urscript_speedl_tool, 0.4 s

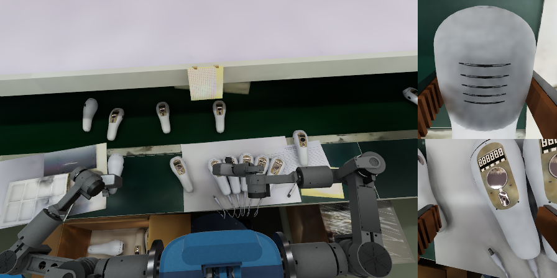R 37 988 346, -34 89 29, 94 35 3, 63. L -466 1048 300, -1 99 14, -100 0 -7, 47. Camera 1124, -2 89 46, 100 2 0

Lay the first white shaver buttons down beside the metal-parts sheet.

speedl(in_tool([-0.034, 0.033, 0.086, -0.34, 0.28, -0.61]), a=5) # right
rq_move(23) # right
speedl(in_tool([0.000, 0.000, 0.000, 0.00, 0.00, 0.00]), a=5) # left
rq_move(250) # left
